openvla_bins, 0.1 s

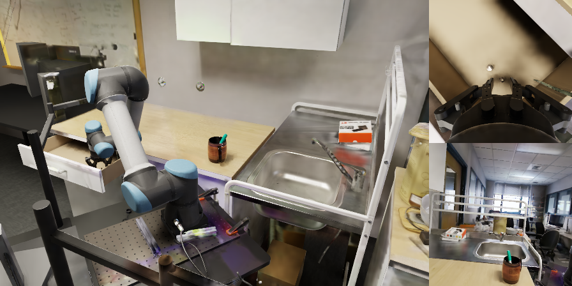R -603 131 1659, -11 73 68, 93 -16 33, 41. Camera 748, 0 -90 -44

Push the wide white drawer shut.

128 127 127 128 128 128 122
